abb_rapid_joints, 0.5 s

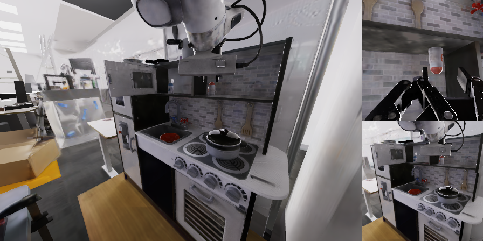R joints -55 16 37 -109 70 153 -99, 721 -207 350, 80 28 -53, -31 95 2, 50. Camera 281 -414 324, 75 60 -29, 62 -78 -1
MoveAbsJ [-54.8,16.5,36.8,-109.4,70.0,153.4,-99.0], vmax, fine, tool0;
g_MoveTo 49.8;

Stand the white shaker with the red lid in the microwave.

MoveAbsJ [-54.0,18.3,36.7,-107.2,71.0,153.4,-101.8], vmax, fine, tool0;
g_MoveTo 50.4;
